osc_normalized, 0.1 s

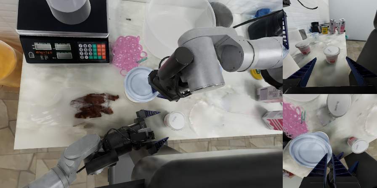R 245 34 147, 0 0 -100, -64 -77 0, 18. L 124 -1 92, 27 -95 -17, -96 -27 0, 103. Camera 149 199 700, 17 -19 -97, -4 -98 18

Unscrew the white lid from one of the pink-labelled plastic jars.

[-0.001, -0.002, 0.021, 0.000, 0.000, 0.000, 1.00, 0.000, 0.000, 0.000, 0.000, 0.000, 0.000, -1.00]
